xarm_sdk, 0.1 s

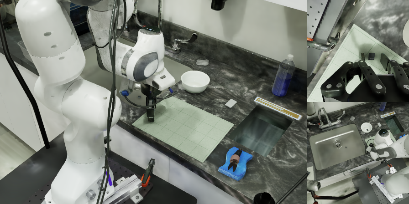R 315 -16 17, 0 -1 -100, 85 52 0, 41. Camera -439 -544 830, 64 44 -63, 57 -82 1
arm.set_servo_cartesian([315.4, -16.1, 17.5, -179.8, 0.4, 121.4])
arm.set_gripper_position(393)

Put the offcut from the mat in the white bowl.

arm.set_servo_cartesian([312.6, -15.6, 17.3, -179.9, 0.3, 121.3])
arm.set_gripper_position(386)
